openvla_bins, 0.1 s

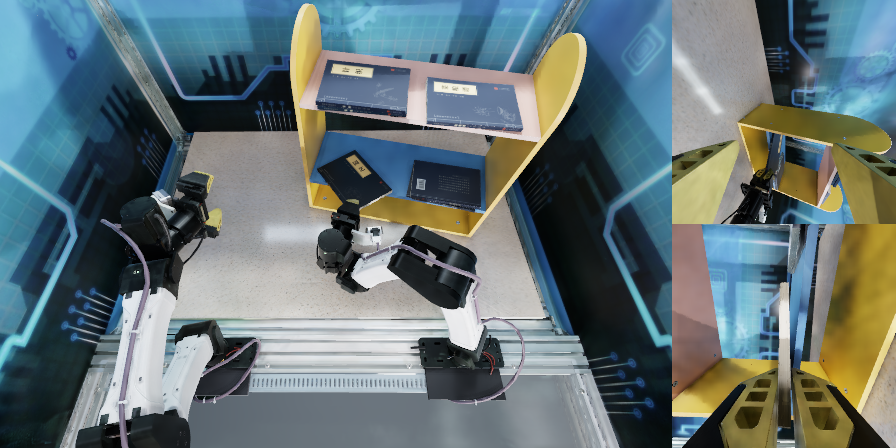R 49 -52 827, 37 -80 47, 7 53 85, 8. L -278 -63 709, 28 -64 72, 8 -73 -68, 92. Camera 849, -1 -50 -86

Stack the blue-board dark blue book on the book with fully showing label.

128 128 128 128 128 129 0 128 128 128 128 128 128 255
